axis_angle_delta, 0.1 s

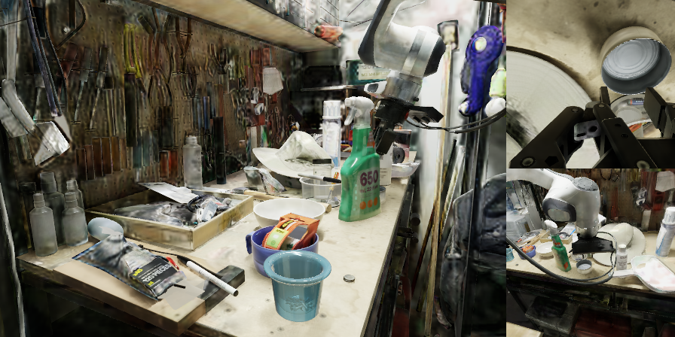R 448 -432 96, 30 17 -94, -36 93 5, 40. Camera 311 474 257, 47 -86 -19, -88 -47 -3

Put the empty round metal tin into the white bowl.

position: 0.9 -1.1 -0.7; rotation: 0.24 -0.74 0.63 1.1; gripper: 4.0
